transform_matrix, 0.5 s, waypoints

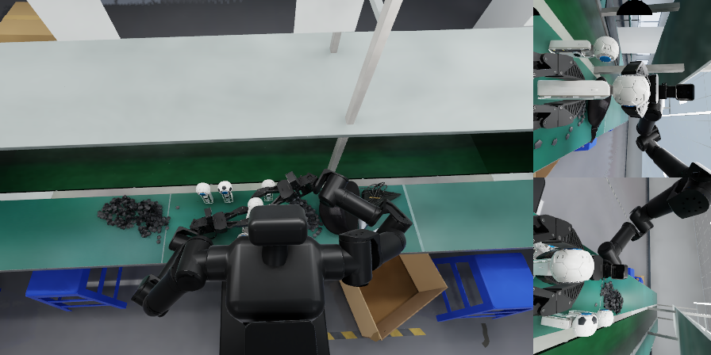R 283 66 211, -28 91 -31, 96 29 -4, 52. L 275 83 119, 27 -96 -4, -96 -27 4, 31. Camera -144 21 1290, 46 -1 -89, -2 -100 -1
right matrix: -0.051 0.957 -0.285 0.283 0.311 0.286 0.906 0.066 0.949 -0.042 -0.312 0.211; gripper: 0.052
left matrix: 0.048 -0.963 0.266 0.275 -0.030 -0.268 -0.963 0.083 0.998 0.038 -0.041 0.119; gripper: 0.031

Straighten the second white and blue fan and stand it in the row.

right matrix: -0.050 0.956 -0.289 0.280 0.312 0.290 0.905 0.066 0.949 -0.045 -0.313 0.210; gripper: 0.011
left matrix: 0.052 -0.964 0.262 0.276 -0.025 -0.264 -0.964 0.082 0.998 0.044 -0.038 0.119; gripper: 0.061
